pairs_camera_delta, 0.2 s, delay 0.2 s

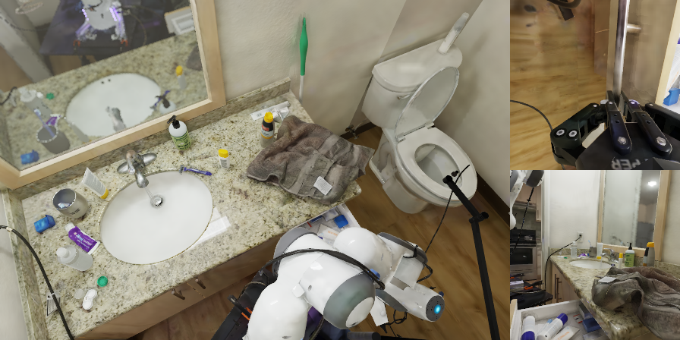R 400 384 1191, -22 5 97, -42 -91 -5, 13. Camera 1151, 0 -45 -89

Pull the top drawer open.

position x=+11 y=+18 z=-8 rotation rx=-4.0 ry=+2.7 rz=-0.8 grip=-13
